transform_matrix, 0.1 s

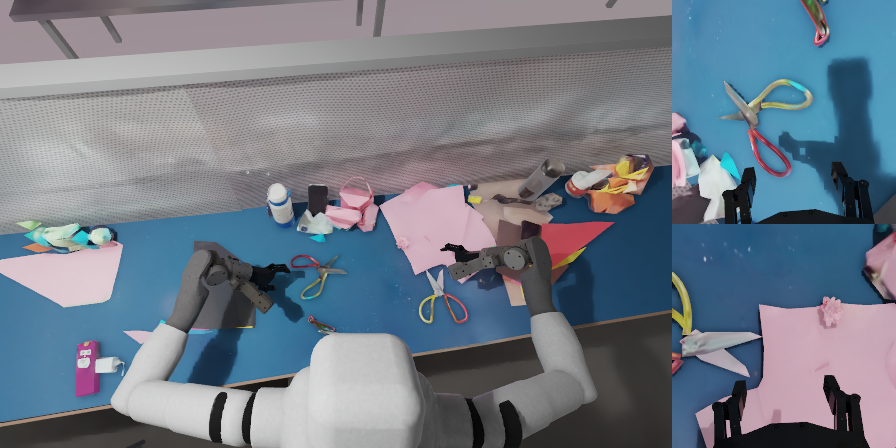R 438 -316 113, 20 51 -84, 83 38 42, 72. L 361 227 113, 10 -58 -80, -59 62 -52, 72. Camera 56 57 1256, 40 0 -92, 2 -100 1
right matrix: -0.528 0.826 0.196 0.438 0.776 0.376 0.507 -0.316 0.345 0.420 -0.839 0.113; gripper: 0.072
left matrix: -0.802 -0.589 0.101 0.361 -0.527 0.617 -0.585 0.227 0.282 -0.522 -0.805 0.113; gripper: 0.072

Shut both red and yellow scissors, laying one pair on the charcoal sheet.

right matrix: -0.580 0.796 0.174 0.438 0.749 0.438 0.497 -0.313 0.319 0.418 -0.850 0.111
left matrix: -0.844 -0.532 0.073 0.368 -0.473 0.673 -0.569 0.216 0.253 -0.514 -0.819 0.111
